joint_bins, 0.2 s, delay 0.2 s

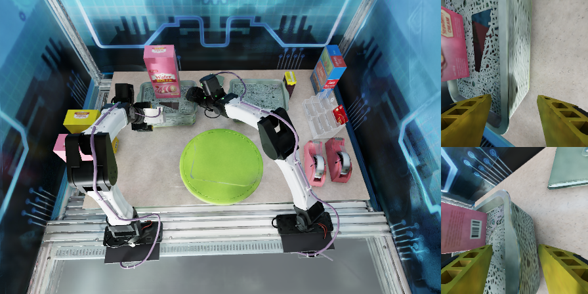R joints 35 138 110 -9 -2 51, 534 72 91, 63 48 -60, -2 -77 -64, 61. L joints 0 102 70 -26 15 89, 437 262 98, 50 -25 -83, -86 0 -52, 62. Camera -173 33 931, 48 -5 -87, -7 -100 2

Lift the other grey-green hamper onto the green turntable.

128 128 128 128 128 128 170 128 128 128 128 128 128 170
